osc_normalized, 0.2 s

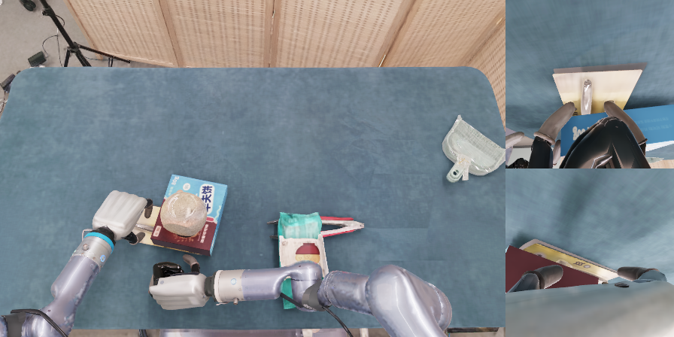R 300 172 48, 55 33 -77, -51 86 0, 61, tips -8 83 130, -21 135 144, -23 82 89, -39 73 79, -55 74 71. L 400 248 31, -9 -46 -88, 98 -19 0, 35, tips 23 88 120, 45 120 139, 34 79 81, 48 76 68, 58 78 49. Camera 213 0 831, 38 -1 -92, 0 -100 1

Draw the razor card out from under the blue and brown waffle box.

[0.025, 0.014, -0.022, 0.000, 0.000, 0.000, -0.23, 0.000, 0.000, 0.000, 0.000, 0.000, 0.000, 0.000, 0.000, 0.000, 0.000, 0.000, 0.000, 0.000, 0.000, 0.000, -0.003, -0.015, -0.047, 0.000, 0.000, 0.000, 0.32, 0.000, 0.000, 0.000, 0.000, 0.000, 0.000, 0.000, 0.000, 0.000, 0.000, 0.000, 0.000, 0.000, 0.000, 0.000]
